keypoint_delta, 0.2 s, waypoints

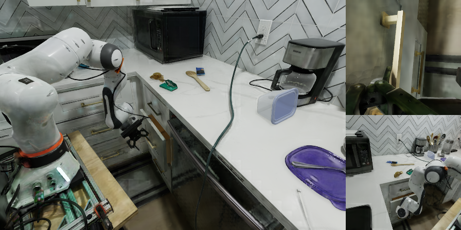R -201 823 850, 58 79 -19, -75 43 -51, 88. Camera 404, -1 56 83, 100 1 0

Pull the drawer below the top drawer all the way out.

R444499471499498500507497505
